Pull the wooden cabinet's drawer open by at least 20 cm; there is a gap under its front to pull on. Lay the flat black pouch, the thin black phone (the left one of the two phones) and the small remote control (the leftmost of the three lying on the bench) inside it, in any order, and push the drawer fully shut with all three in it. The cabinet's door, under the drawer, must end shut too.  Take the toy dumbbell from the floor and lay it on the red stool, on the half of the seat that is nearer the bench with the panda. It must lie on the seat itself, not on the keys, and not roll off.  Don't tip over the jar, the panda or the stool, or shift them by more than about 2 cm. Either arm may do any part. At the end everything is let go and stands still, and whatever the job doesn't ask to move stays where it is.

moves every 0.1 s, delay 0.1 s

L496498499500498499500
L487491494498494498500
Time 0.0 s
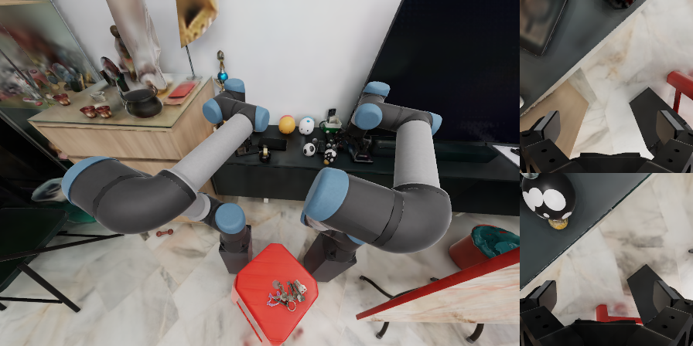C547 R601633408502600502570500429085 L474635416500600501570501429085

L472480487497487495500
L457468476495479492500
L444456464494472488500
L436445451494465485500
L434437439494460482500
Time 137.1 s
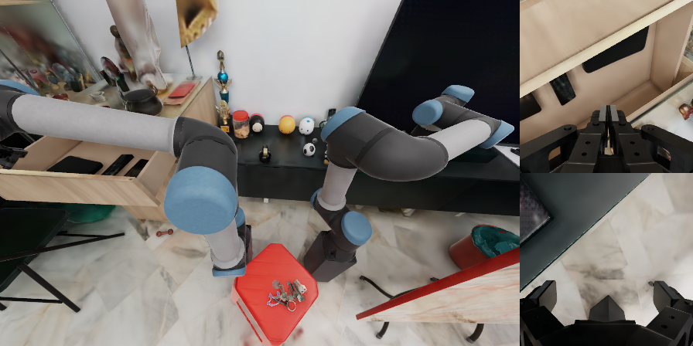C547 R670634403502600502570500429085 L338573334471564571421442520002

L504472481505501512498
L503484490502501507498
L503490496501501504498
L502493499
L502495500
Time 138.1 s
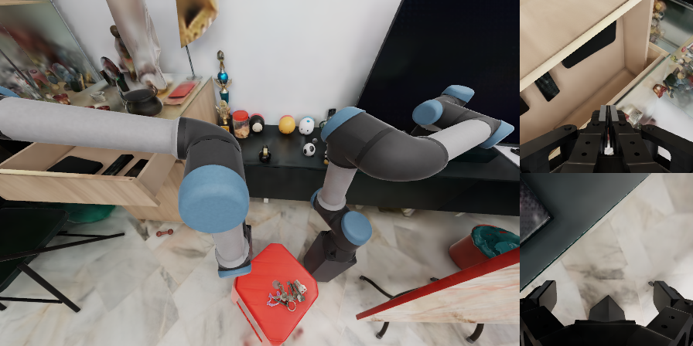C547 R670634403502600502570500429085 L339565329466557575428433518002

hold
hold
L499502500
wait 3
L500506500499501501498
L504518498496504505498
L510536497493508510498
L518556495489513516498
L526575494485518522498
L534589493483521525498
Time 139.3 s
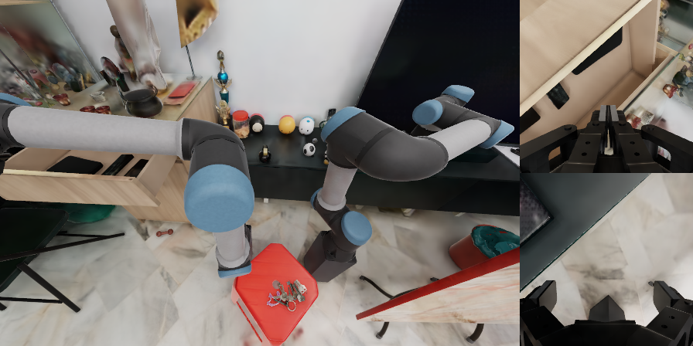C547 R670634403502600502570500429085 L341575328467559573435429528002

L539596493481523527498
L542595494482523526498
L540585495484521523498
L533566497487516518498
L523544498491511512498
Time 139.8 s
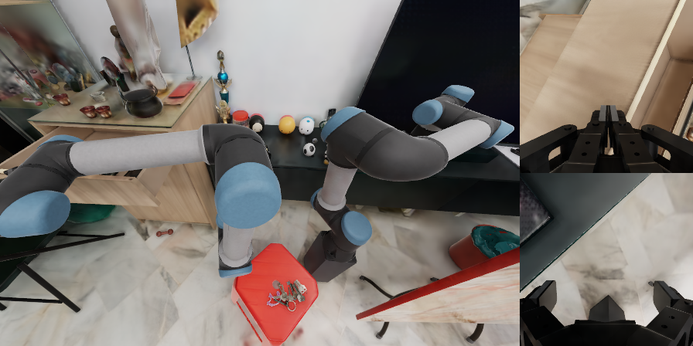C547 R670634403502600502570500429085 L352601327467563570461423551002

L514525498495506508498
L507512499497503505498
L503505499499501503498
L501501499
hold
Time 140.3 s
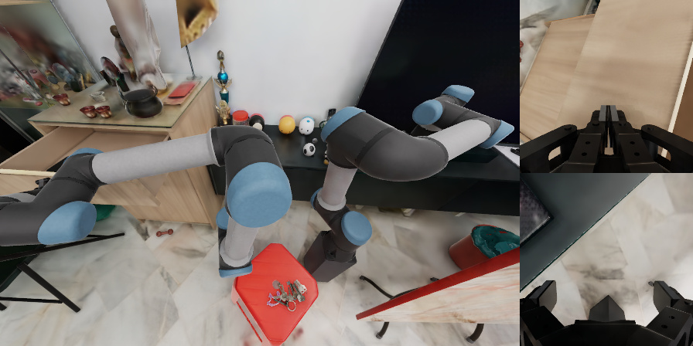C547 R670634403502600502570500429085 L356609327467564569471424558002

hold
hold
hold
hold
hold
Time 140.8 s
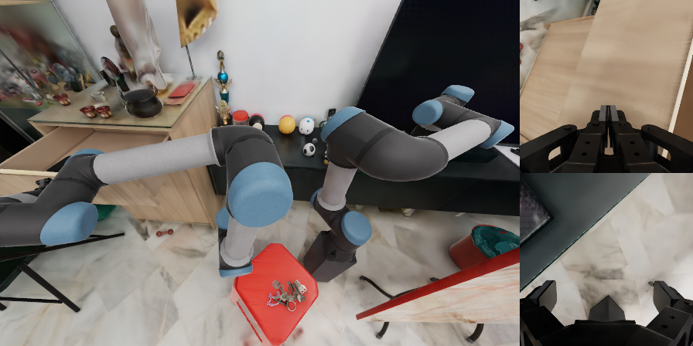C547 R670634403502600502570500429085 L356609326466564569472423558002

L501500506
L501500512
L501500518
L502500522
L502501524
L502501525
L502501525
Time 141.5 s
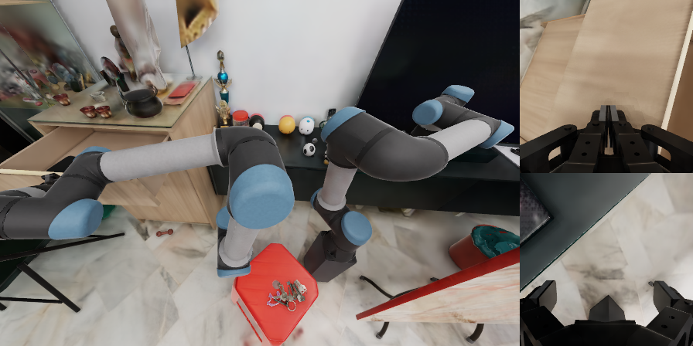C547 R670634403502600502570500429085 L356609331466564569472423558002

L501501522
L501501522
L502501523
L502501524
L502501525
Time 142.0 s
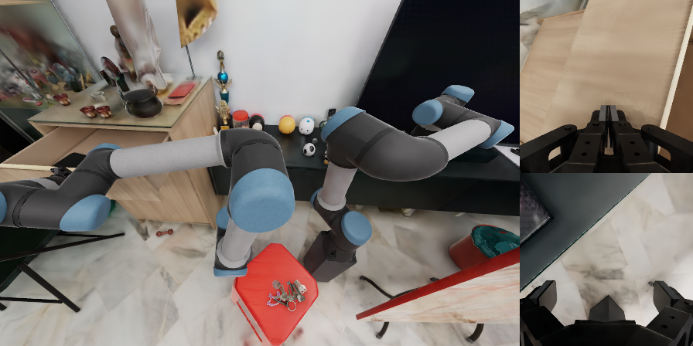C547 R670634403502600502570500429085 L357609337466564569472423558002

L502501526
L502501526
L502501526
L502501523
L502501523
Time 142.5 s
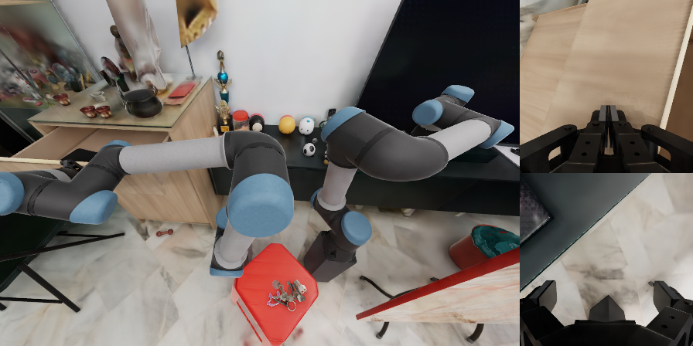C547 R670634403502600502570500429085 L357609345466564569472423558002

L502501523
L502501524
L502501525
L502501526
L502501526
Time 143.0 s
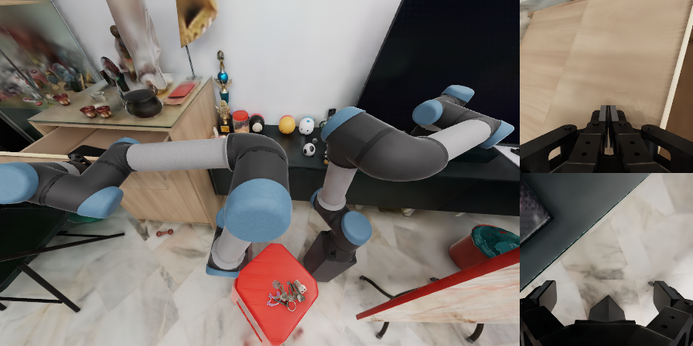C547 R670634403502600502570500429085 L358609351466564569472423558002

L502501526
L502501523
L502501523
L502501523
L502501524
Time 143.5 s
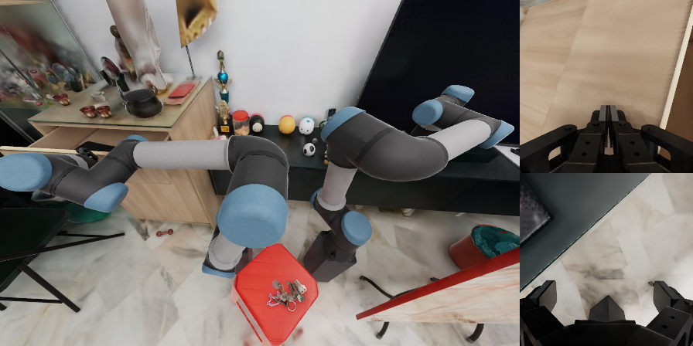C547 R670634403502600502570500429085 L358609358466564569472423558002

L502501525
L502501526
L502501526
L502501526
L502501522
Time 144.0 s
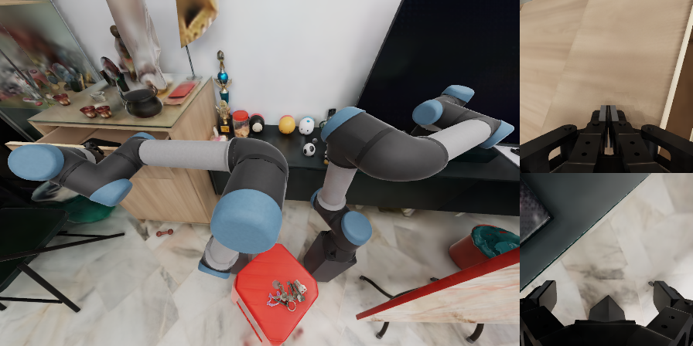C547 R670634403502600502570500429085 L359609366466564569472423558002

L502501523
L502501523
L502501524
L502501525
L502501526
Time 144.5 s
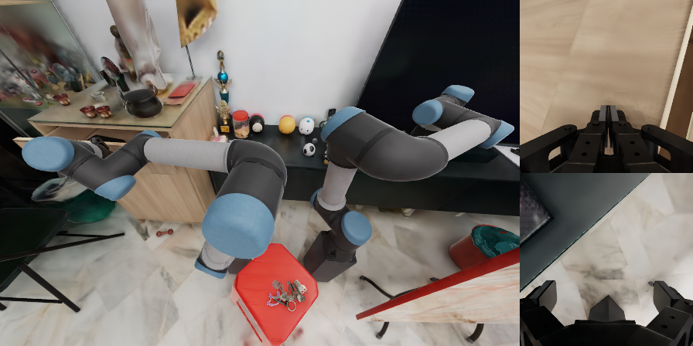C547 R670634403502600502570500429085 L359609372466564569472423558002

L502501526
L502501527
L502501523
L502501523
L502501523
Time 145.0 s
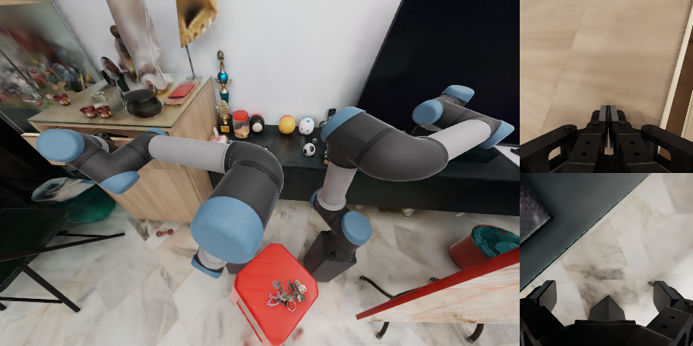C547 R670634403502600502570500429085 L360609379466564569472423558002

L502501524
L502501525
L502501526
L502501526
L502502527
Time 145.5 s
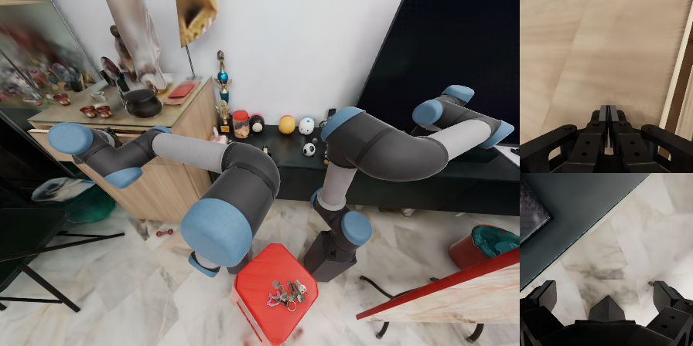C547 R670634403502600502570500429085 L361609386466564569472423558002

L501502523
L501502520
L501502516
L501502514
L500502512
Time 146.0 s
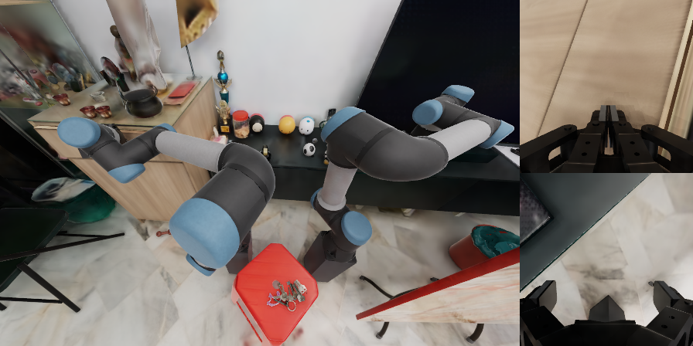C547 R670634403502600502570500429085 L361609392466564569472423557002

L500502511
L500502510
L500502509
L500501508
L500501508
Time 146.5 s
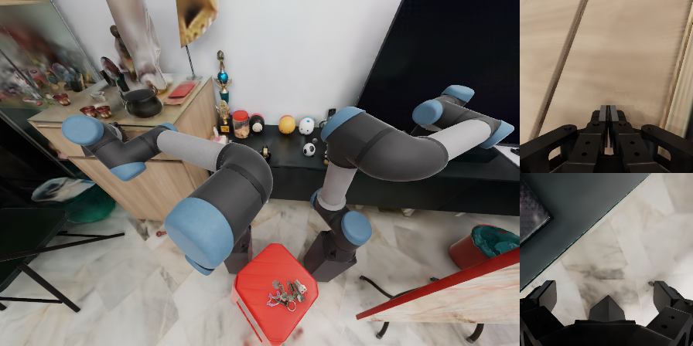C547 R670634403502600502570500429085 L361609394466564569472423557002

L500501507
L500501506
L500501505
L500501504
L500501504
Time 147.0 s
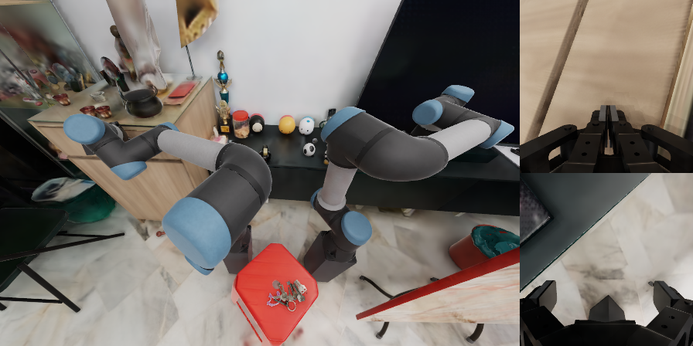C547 R670634403502600502570500429085 L361609395466564569472423557001

L500501500
L499501496
L499501493
L499501490
L499501489
L499501490
L499500491500500499516
L499499492499500499516
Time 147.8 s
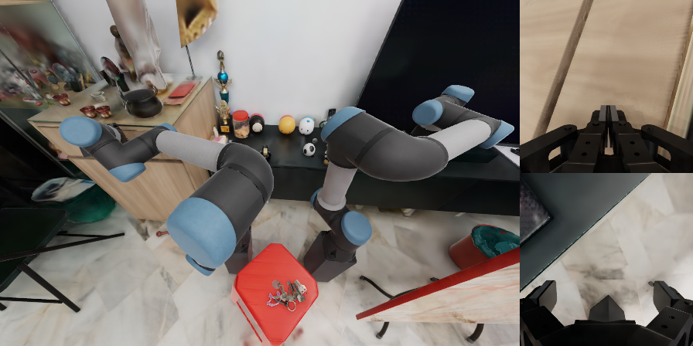C547 R670634403502600502570500429085 L361609392466564569472423557001

L500499492499500499516
L500498492500500500516
L500497493500500500506
L499497494
L499497495
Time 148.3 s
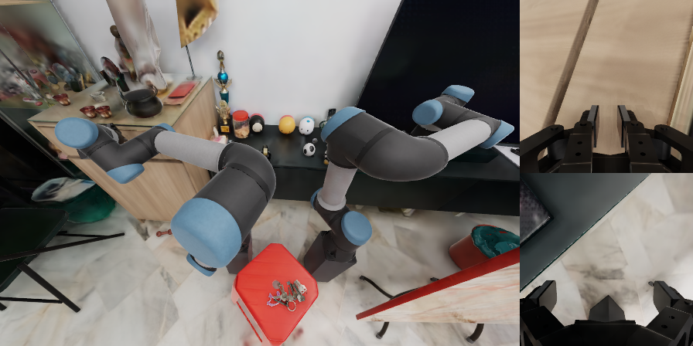C547 R670634403502600502570500429085 L361609390467564569472423558018

L499497495500500500517
L500497496500500500517
L500498496500500500517
L500498496500500500517
L500498496500500500506
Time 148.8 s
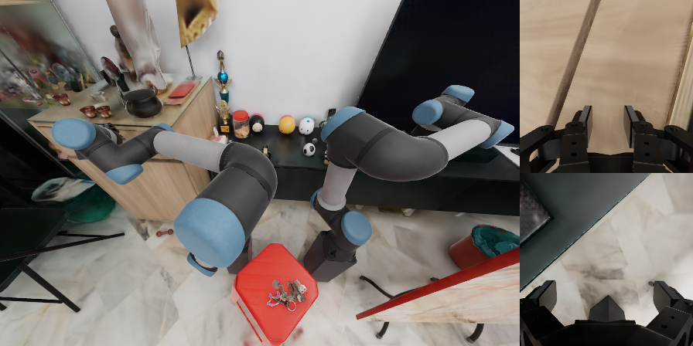C547 R670634403502600502570500429085 L361608388466564569472423557035

L499498496
L499498496
L499497496
L500497496
L500497496
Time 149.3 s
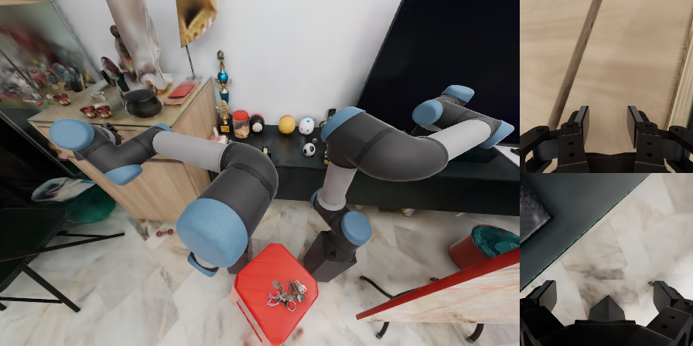C547 R670634403502600502570500429085 L361607387466564569472423557035

L500498497
L500498497
L499498498
L499499498
L499499499
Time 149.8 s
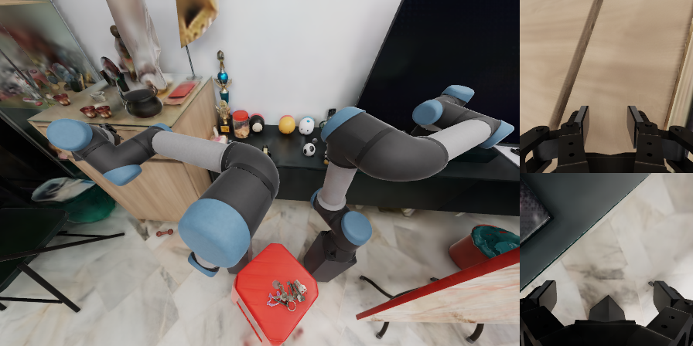C547 R670634403502600502570500429085 L361607386466564569472423557035

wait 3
L495509501498500498500
L482533500495500494500
L464569499491499489500
L448611495487499483500
L455599494489499485500
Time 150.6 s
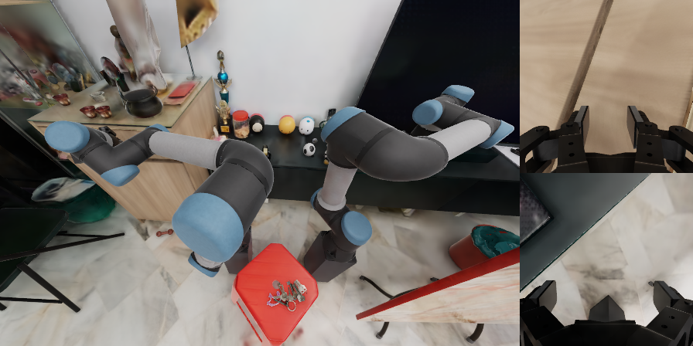C547 R670634403502600502570500429085 L355616386470569566467428561035

L452628488486498481500
L466598489490499486500
L466625482488499482500
L476598485491499486500
L479622477489499482500
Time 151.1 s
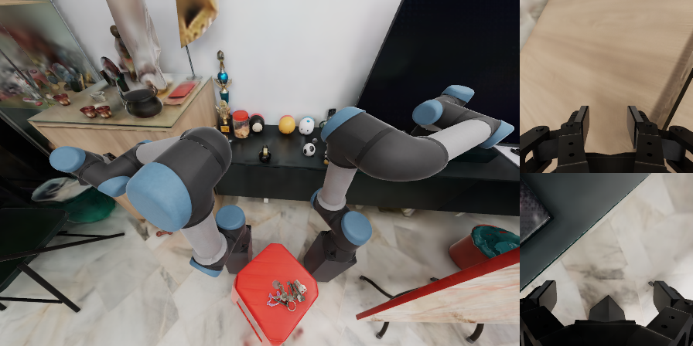C547 R670634403502600502570500429085 L344647383481580557456441568035

L485635472489499480500
L490611476491499483500
L496608474491500483500
L500586478493500487500
L502561484495500491500
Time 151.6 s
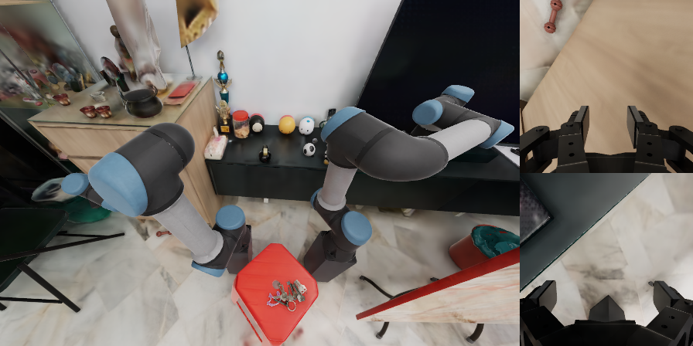C547 R670634403502600502570500429085 L339683376497588548446458573035

L502539490497500494500
L502522494498500497500
L501512497
L501507498
L501505499
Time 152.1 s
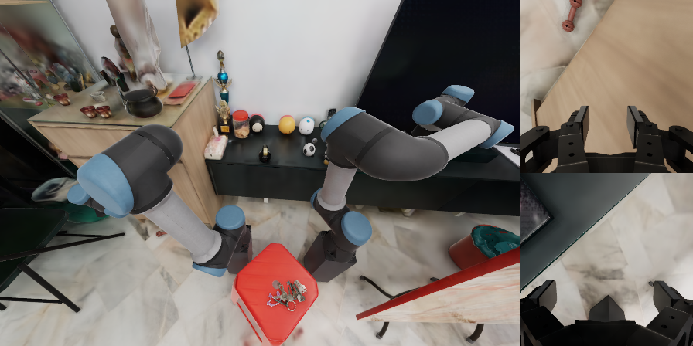C547 R670634403502600502570500429085 L339692373501589546444463574035

L501503499
L501502499
hold
hold
hold
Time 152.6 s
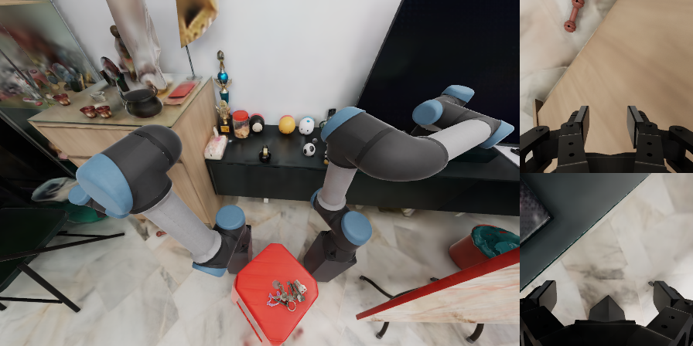C547 R670634403502600502570500429085 L339693373501589545444463574035

hold
L497503501
L489513504501502501500
L478530507500504503500
L466551511500506505500
L455574514500508507500
L449598516500511509500
L448620516500513510500
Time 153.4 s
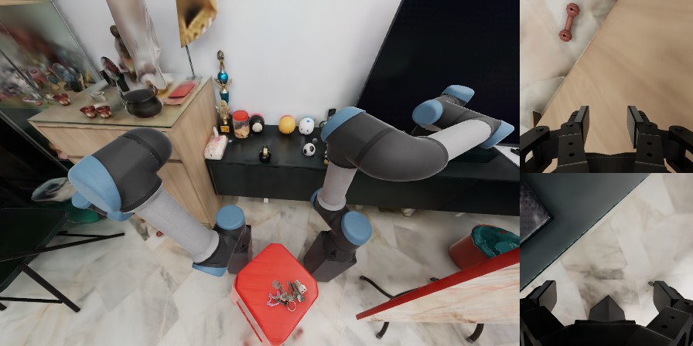C547 R670634403502600502570500429085 L332704375501589545449461577035

L460599512500510508500
L465612511500511509500
L472625508499512510500
L480601506499510508500
L486616504499511509500
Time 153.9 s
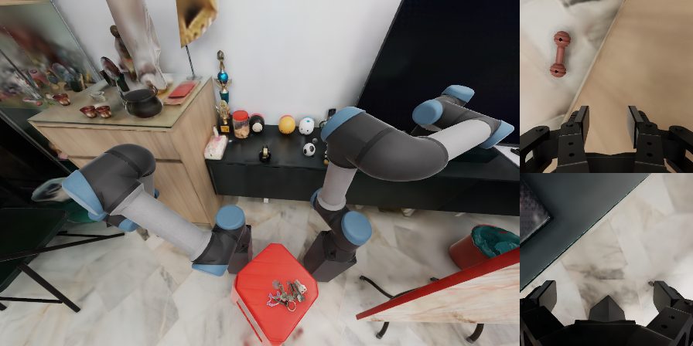C547 R670634403502600502570500429085 L320738379498589545462457582035

L495625501499511509500
L498601500500509507500
L505609498499510507500
L512608496499510507500
L517607494499510507500
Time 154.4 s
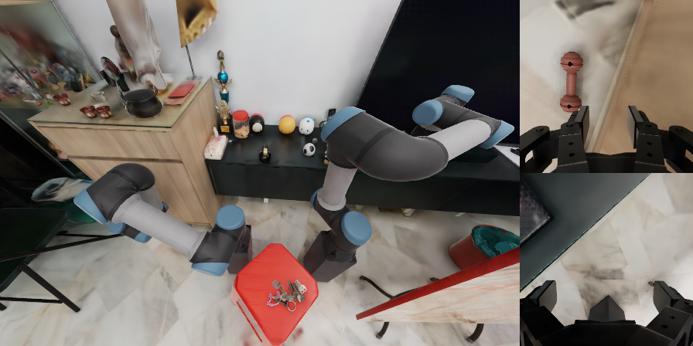C547 R670634403502600502570500429085 L318771379495589545474456586035

L520597493499509507500
L518576494500507506500
L513551496500504504500
L508530499500503502500
L504515500
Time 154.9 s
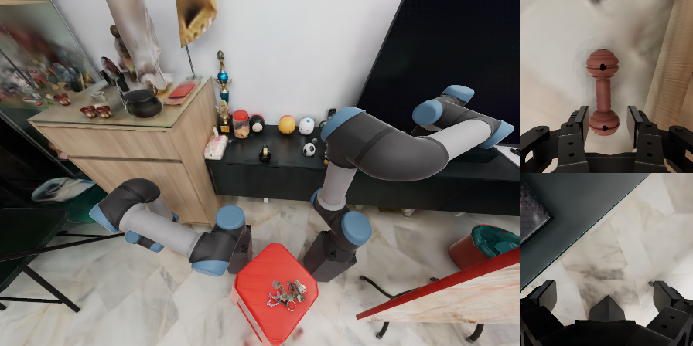C547 R670634403502600502570500429085 L323798376493589545484455588035

L501507501
L500503501
L500502502
L500501501
hold
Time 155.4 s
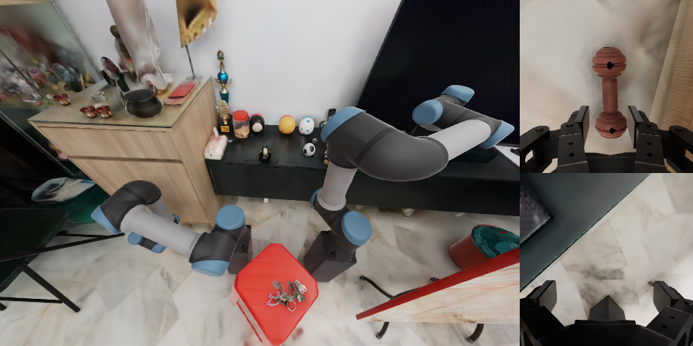C547 R670634403502600502570500429085 L324800376493589545485455588035

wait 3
L498504503501500497500
L496509506501500494500
L494514508502501491500
L494515508502501490500
L495517509502501491500
L497519509501500493500
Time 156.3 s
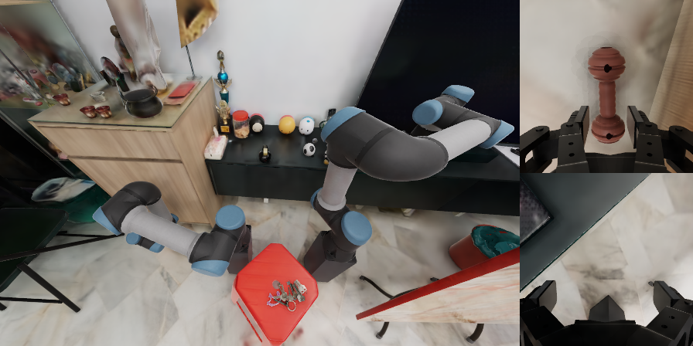C547 R670634403502600502570500429085 L323803379499589546483455588035

L498520509501500496500
L499521510500500497500
L500522511
L500522511500500498500
L500518509
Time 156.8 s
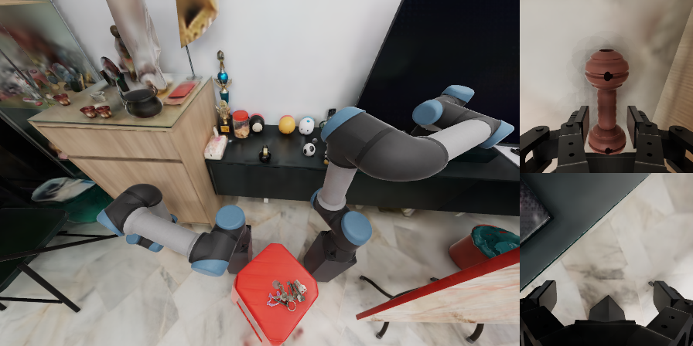C547 R670634403502600502570500429085 L322808382503588546482455587035

L500515507
L501511505
L501507503
L501505502
L501503501
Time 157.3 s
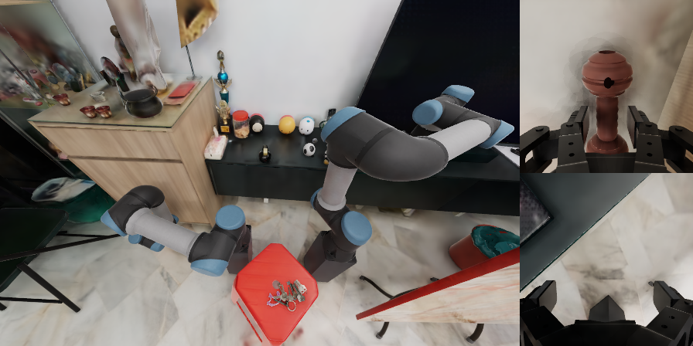C547 R670634403502600502570500429085 L322813384504588546481455587035

L500502501500499500465
L500501501500499500465
L500501500500499500465
hold
L500500500500500500477
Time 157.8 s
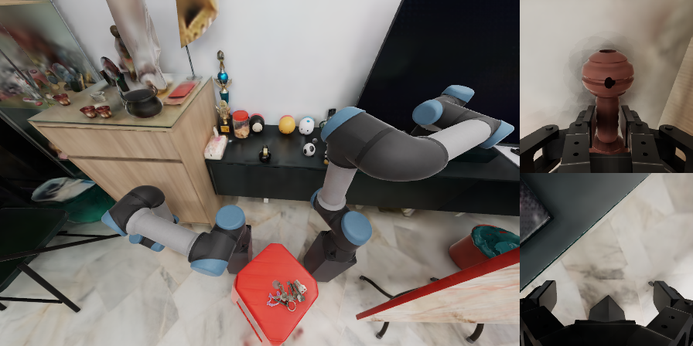C547 R670634403502600502570500429085 L322813384504588547481455587021

L501498499500500500481
L500498499500500500481
L500499499500500500481
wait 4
L500493498
L500487497
L500481496
L499477495
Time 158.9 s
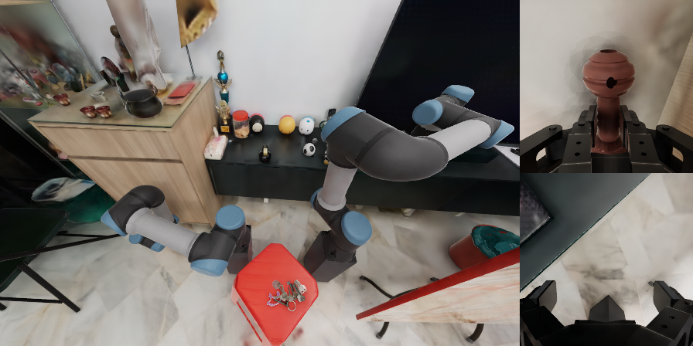C547 R670634403502600502570500429085 L323812384504588547480455587019

L498475495
L497474495
L497473495
L497475496
L498481497
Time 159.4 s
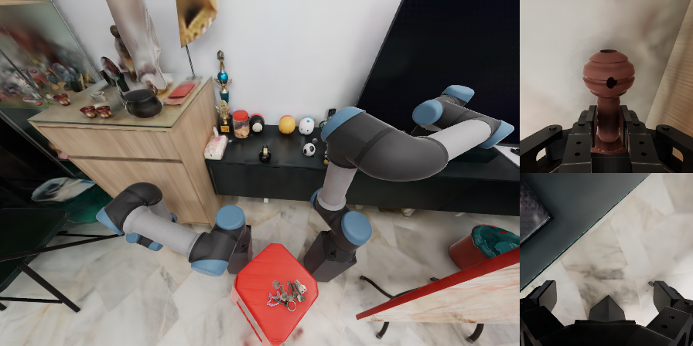C547 R670634403502600502570500429085 L323806382504588546480455587019

L498487498
L498492499
L498495500
L498496500
L498497500
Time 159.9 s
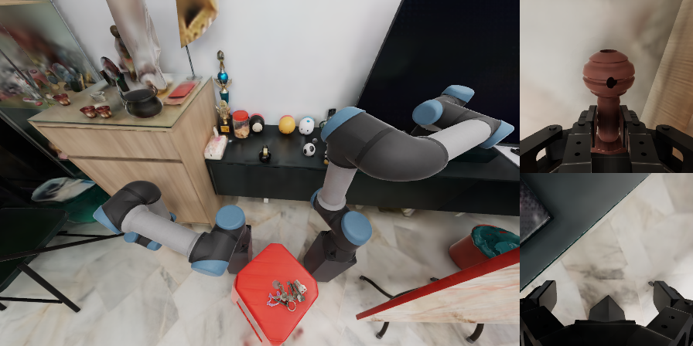C547 R670634403502600502570500429085 L323802381504588546480455587019

L498498500
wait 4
L500499498
L500495492500500498490
L500488482499500496490
L501479470499500494490
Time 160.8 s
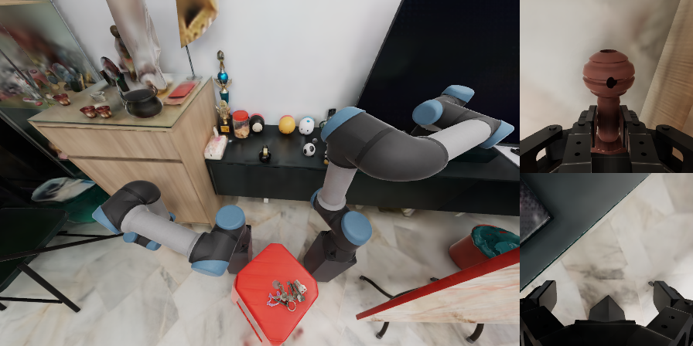C547 R670634403502600502570500429085 L322801381504588547480455587019

L503469457499500492490
L507459444499500489490
L512449432499500487490
L519439422500499485490
L528430414502499483490
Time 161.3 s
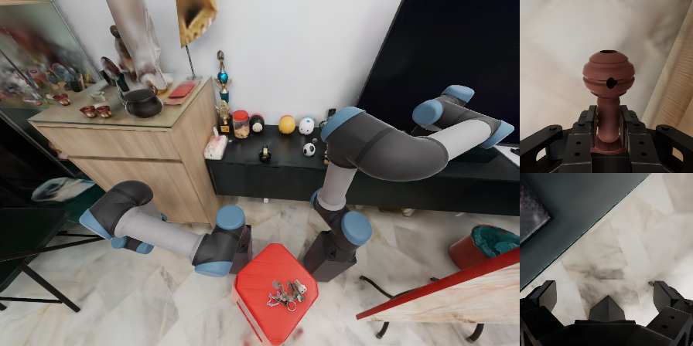C547 R670634403502600502570500429085 L323790365514588545476458588019

L539421409504499481490
L534437429503499485490
L543431428505498484490
L552424428507497484490
L564412424509497483490
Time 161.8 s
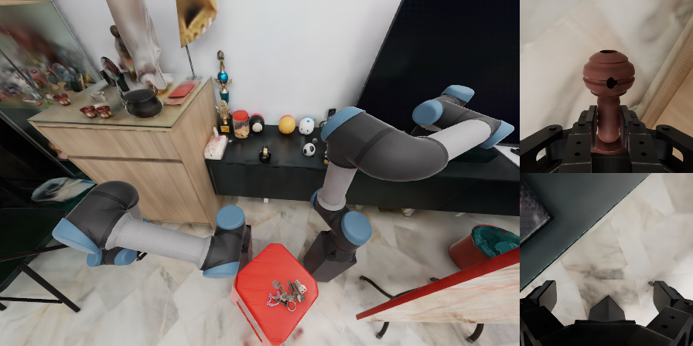C547 R670634403502600502570500429085 L333769341528583549468460586019

L554428440508497486490
L563422441510496486490
L571417443511495486490
L582408444514494485490
L568426457511495488490
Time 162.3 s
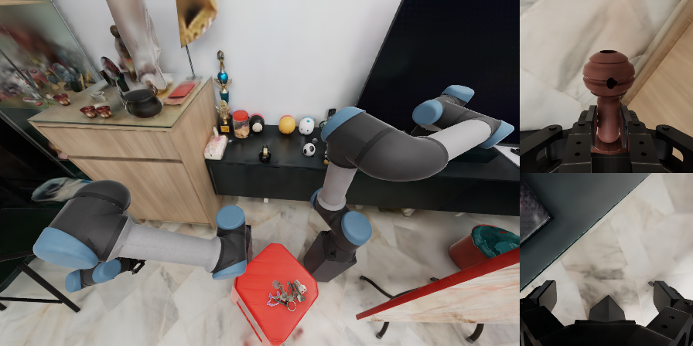C547 R670634403502600502570500429085 L352744322538572558458458580019

L573422461513495488490
L576421466514494489490
L581416469515493489490
L584414473516492489490
L581418479516492490490
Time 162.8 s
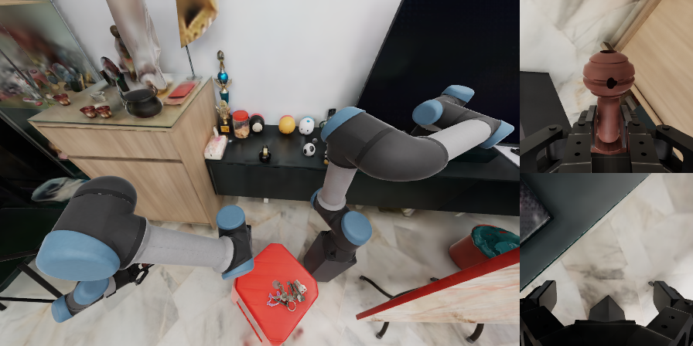C547 R670634403502600502570500429085 L372722311542560568449453572019

L574425485515492492490
L564436491513493493490
L552448495511494495490
L538463497508495496490
L524477499505497498490
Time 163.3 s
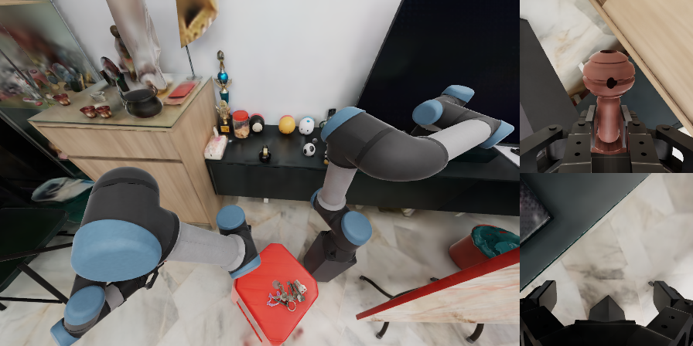C547 R670634403502600502570500429085 L394699306540545580439448560019

L514487500503498499490
L508494500
L504497500
L503499500
hold
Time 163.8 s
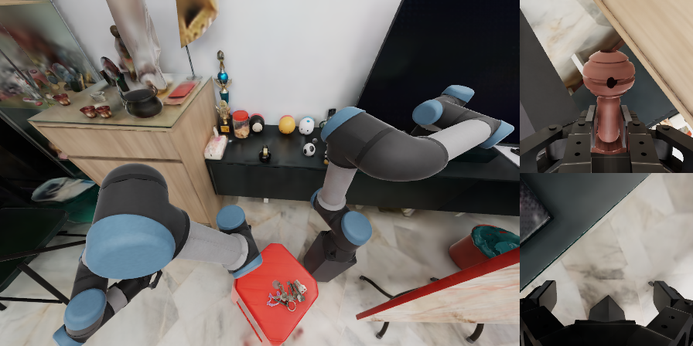C547 R670634403502600502570500429085 L397696306539543582438447558019

hold
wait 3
L502500498
L509499490500499503490
L520498479499497506490
L535496465498496511490
